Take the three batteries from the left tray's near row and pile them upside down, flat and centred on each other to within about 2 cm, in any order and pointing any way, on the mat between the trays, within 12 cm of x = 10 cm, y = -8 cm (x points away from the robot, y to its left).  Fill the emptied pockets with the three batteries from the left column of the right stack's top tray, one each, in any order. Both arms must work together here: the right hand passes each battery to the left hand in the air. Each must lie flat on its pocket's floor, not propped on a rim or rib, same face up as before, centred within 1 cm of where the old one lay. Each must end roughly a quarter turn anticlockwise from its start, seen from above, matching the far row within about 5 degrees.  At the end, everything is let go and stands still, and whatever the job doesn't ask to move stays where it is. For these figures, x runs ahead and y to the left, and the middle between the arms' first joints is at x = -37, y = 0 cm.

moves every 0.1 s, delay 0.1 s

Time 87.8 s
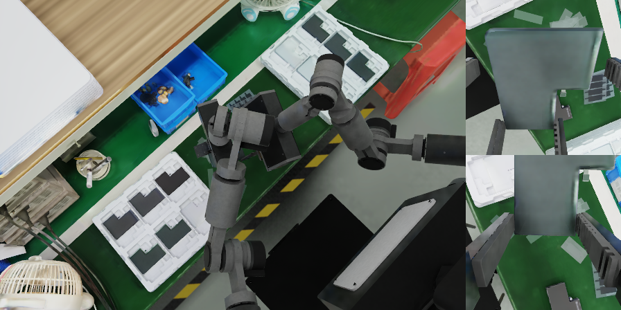C576 R504740311454588492465490593043e582724304 L491738309495600508467491594087e493701246

hold
L500500501500500500468
L500500501500500500468
L500499500500500500478
L500500500500500500489
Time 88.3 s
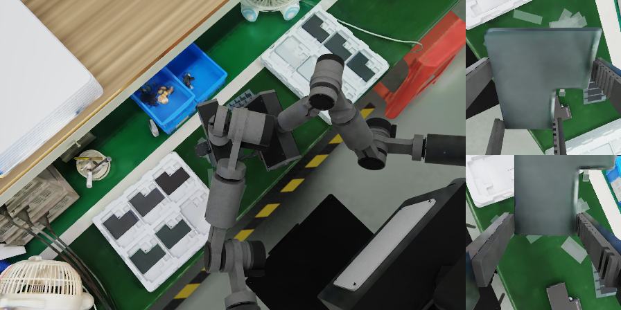C576 R504740311454588493465490593043e582724304 L491738309495600508467490594066e493701246

L500500500500500500489
L500500500500500500490
R500500500500500501515
R500499500500500501515
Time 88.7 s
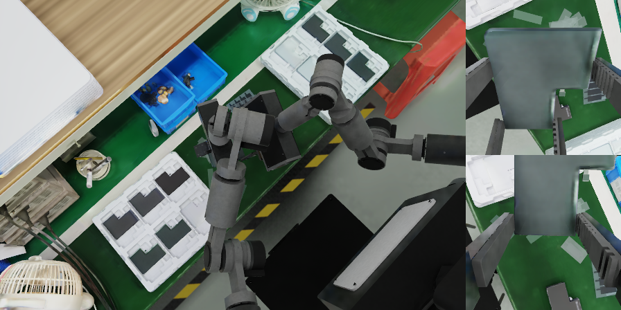C576 R504739311454588493465489593045e582724304 L491738309495600508467490594066e493701246

R501499501500500500508
R502498501
R506495502
R509493504
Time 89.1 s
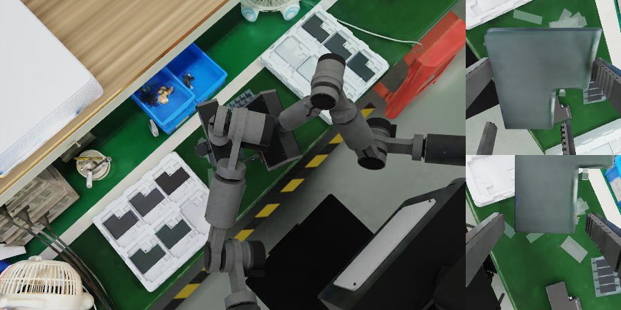C576 R505739311454588493465489593057e582724305 L491738309495600508467490594066e493701246

R509492504
R509492503
R505496502
hold
